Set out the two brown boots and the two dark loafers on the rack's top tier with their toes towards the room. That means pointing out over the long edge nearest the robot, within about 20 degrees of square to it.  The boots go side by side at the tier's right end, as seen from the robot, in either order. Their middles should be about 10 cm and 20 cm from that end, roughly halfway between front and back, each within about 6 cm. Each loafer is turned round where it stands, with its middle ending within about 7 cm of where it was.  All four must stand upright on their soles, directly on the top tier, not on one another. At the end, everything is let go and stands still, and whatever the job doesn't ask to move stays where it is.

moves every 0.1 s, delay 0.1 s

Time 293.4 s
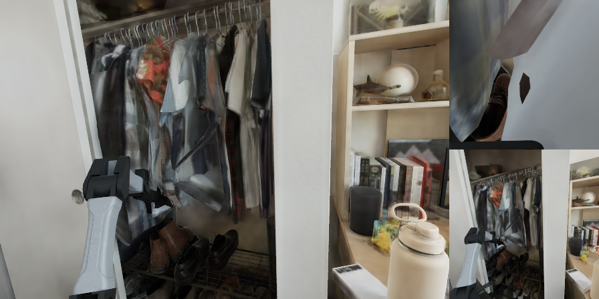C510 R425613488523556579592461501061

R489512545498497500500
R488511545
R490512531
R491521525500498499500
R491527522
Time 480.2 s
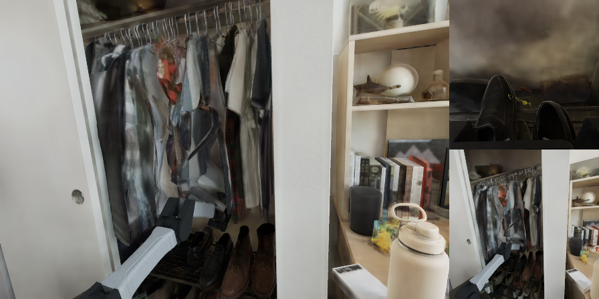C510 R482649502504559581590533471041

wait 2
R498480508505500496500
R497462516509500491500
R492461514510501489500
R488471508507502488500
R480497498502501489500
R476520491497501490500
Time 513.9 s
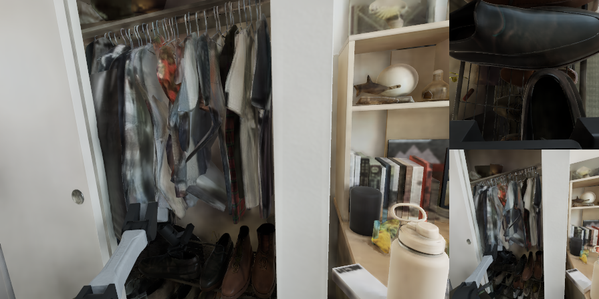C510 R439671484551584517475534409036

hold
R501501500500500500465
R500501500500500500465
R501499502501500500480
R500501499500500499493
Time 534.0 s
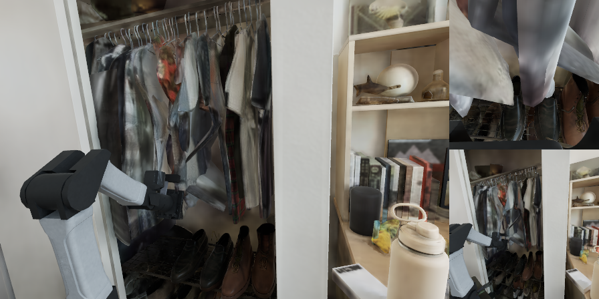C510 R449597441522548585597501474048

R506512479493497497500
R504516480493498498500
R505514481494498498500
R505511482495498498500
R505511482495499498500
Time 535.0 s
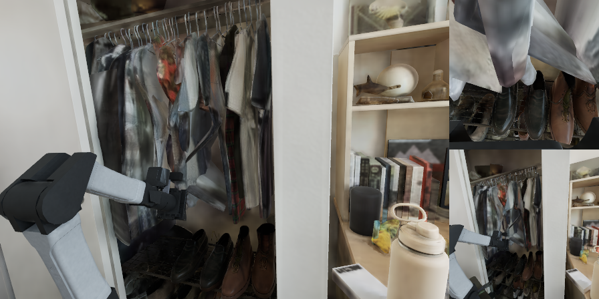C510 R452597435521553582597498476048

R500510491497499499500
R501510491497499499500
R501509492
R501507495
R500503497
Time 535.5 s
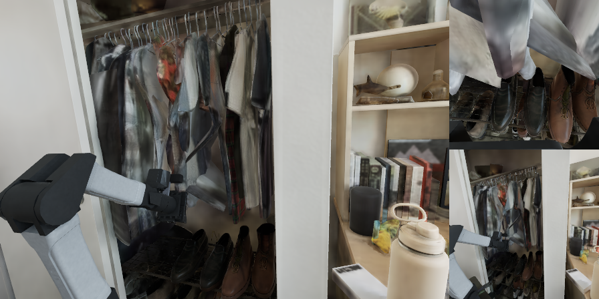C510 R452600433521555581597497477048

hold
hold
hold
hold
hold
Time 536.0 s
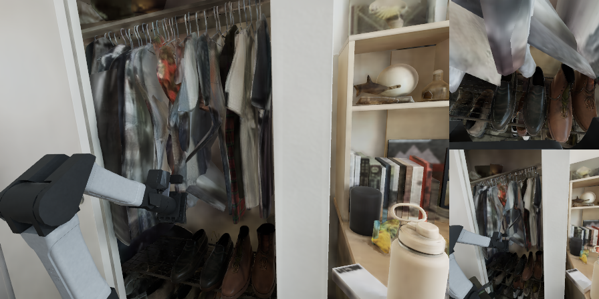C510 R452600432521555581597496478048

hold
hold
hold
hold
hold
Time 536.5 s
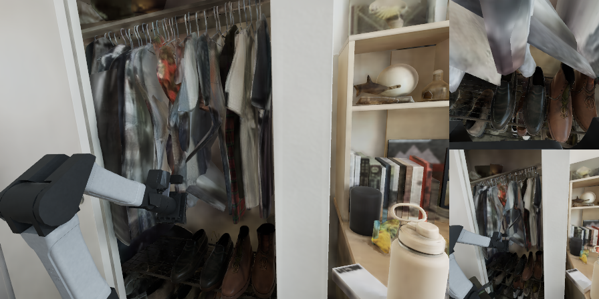C510 R452600432521555581597496478048

hold
hold
hold
hold
hold
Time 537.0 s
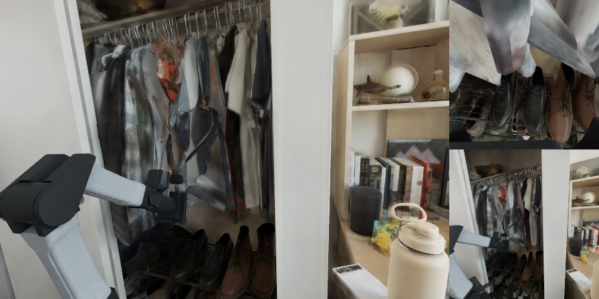C510 R452600432521555581597496478048

done
